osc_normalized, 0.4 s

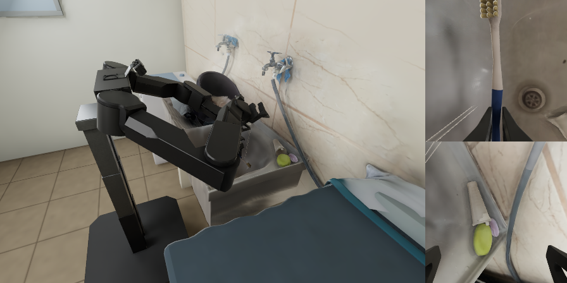R 532 -196 418, 82 12 -56, 55 -45 70, 99. L 521 -85 160, 26 -31 -91, -96 1 -28, 9. Camera 56 -855 855, 31 77 -56, 93 -37 0

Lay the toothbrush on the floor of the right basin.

[0.000, 0.000, 0.000, 0.000, 0.000, 0.000, -0.99, -0.341, -0.080, -0.316, 0.006, 0.066, -0.324, 1.00]
